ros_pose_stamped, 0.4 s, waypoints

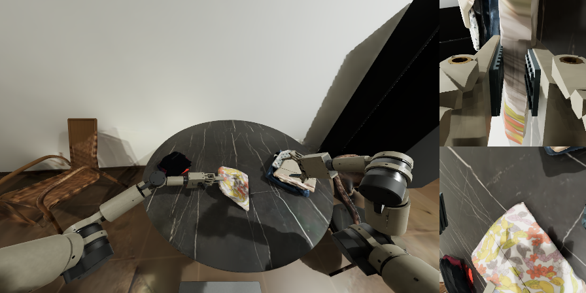R 567 -320 212, 62 29 -73, -62 -37 -69, 75. L 594 -5 83, 26 -92 -30, 4 32 -95, 11. Base. Camera 167 -1 650, 79 0 -62, 0 -100 0
right_pose: {position: {x: 0.5670, y: -0.3203, z: 0.2118}, orientation: {x: -0.802, y: 0.470, z: -0.210, w: 0.305}}
right_gripper: {position: 0.0750}
left_pose: {position: {x: 0.5941, y: -0.0050, z: 0.0826}, orientation: {x: -0.062, y: 0.805, z: -0.578, w: 0.118}}
left_gripper: {position: 0.0109}
base: {forward: 0.0000, left: 0.0000, turn_left: 0.000}

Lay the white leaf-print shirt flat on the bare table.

right_pose: {position: {x: 0.5671, y: -0.3202, z: 0.2119}, orientation: {x: -0.801, y: 0.471, z: -0.211, w: 0.303}}
right_gripper: {position: 0.0756}
left_pose: {position: {x: 0.5956, y: 0.0050, z: 0.0627}, orientation: {x: -0.057, y: 0.818, z: -0.560, w: 0.122}}
left_gripper: {position: 0.0000}
